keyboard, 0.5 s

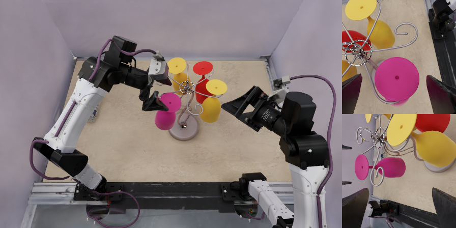R 200 597 352, -49 42 76, 67 74 3, 90. L -12 585 403, 90 43 -6, -10 6 -99, 90. Camera 968, 0 87 49, 100 0 0

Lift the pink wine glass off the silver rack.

-
